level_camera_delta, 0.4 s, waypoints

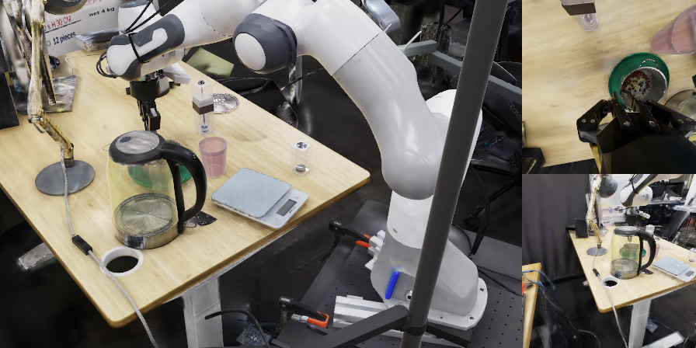R -291 818 1298, 0 100 -1, 43 -1 -90, 29. Camera 905, 0 59 81, 100 1 0

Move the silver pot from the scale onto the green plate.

R503461500500500499501
